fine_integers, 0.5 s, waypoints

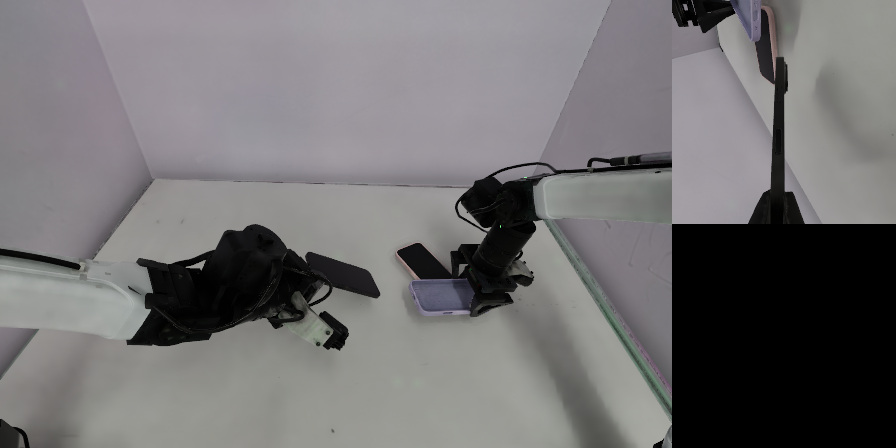R 334 -248 51, 0 16 -99, 98 18 3, 75. L 279 35 152, 65 -56 -51, -21 52 -83, 8. Camera -91 4 594, 76 0 -66, 2 -100 1
33415,-24819,5112,-19370,-23368,-1930,7527,27868,3523,15217,-7001,22517,-11343,780

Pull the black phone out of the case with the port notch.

33068,-28168,4730,-19227,-25380,-1733,3476,30373,10216,13899,-9193,20287,-12606,0
